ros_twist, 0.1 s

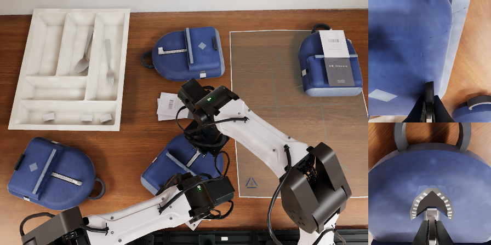R 263 33 81, -17 14 -98, -60 -80 -1, 6. L 142 120 87, 25 35 -90, -80 59 1, 6. Camera 59 55 896, 32 3 -95, 5 -100 -2

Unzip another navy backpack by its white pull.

right_twist: {linear: {x: -0.016, y: 0.013, z: -0.005}, angular: {x: 0.05, y: 0.02, z: -0.01}}
right_gripper: {position: 0.000}
left_twist: {linear: {x: 0.000, y: 0.000, z: 0.000}, angular: {x: 0.00, y: 0.00, z: 0.00}}
left_gripper: {position: 0.000}
